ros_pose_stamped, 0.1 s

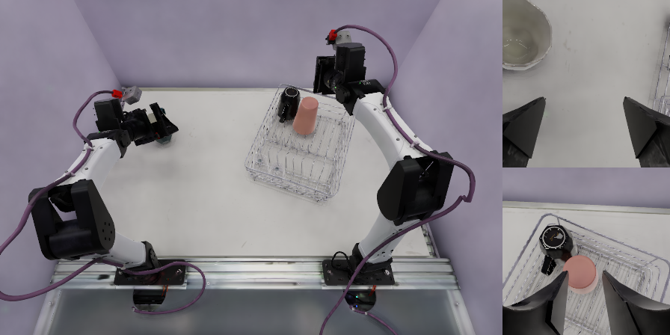R 523 -210 271, 88 8 -47, 8 -100 -2, 37. L 409 294 167, 76 -33 -56, -4 -88 46, 87. Camera -111 12 855, 49 0 -87, 0 -100 0
right_pose: {position: {x: 0.5226, y: -0.2097, z: 0.2707}, orientation: {x: -0.856, y: -0.029, z: -0.515, w: 0.031}}
right_gripper: {position: 0.0371}
left_pose: {position: {x: 0.4093, y: 0.2945, z: 0.1667}, orientation: {x: 0.880, y: 0.081, z: 0.409, w: 0.226}}
left_gripper: {position: 0.0874}

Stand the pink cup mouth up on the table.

right_pose: {position: {x: 0.5179, y: -0.2066, z: 0.2509}, orientation: {x: -0.865, y: -0.030, z: -0.500, w: 0.027}}
right_gripper: {position: 0.0776}
left_pose: {position: {x: 0.4083, y: 0.2935, z: 0.1666}, orientation: {x: 0.880, y: 0.083, z: 0.409, w: 0.226}}
left_gripper: {position: 0.0884}
